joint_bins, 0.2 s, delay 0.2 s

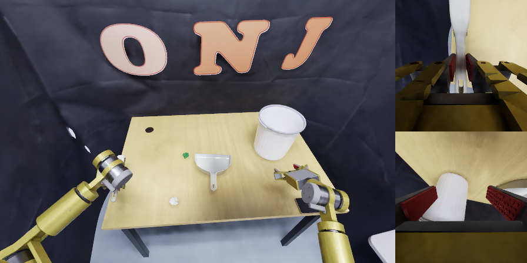R joints -94 114 -85 105 -13 -48 -29, 578 -421 165, 77 -1 -64, -15 97 -20, 83. L joints -103 -89 132 -94 12 101 -46, 488 367 138, 24 25 -94, 14 -96 -23, 18. Torso joints 402. Base. Camera 58 -1 921, 71 0 -70, 0 -100 0

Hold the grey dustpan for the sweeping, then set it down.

128 128 128 128 128 128 128 255 128 128 128 128 128 128 128 0 128 128 129 129
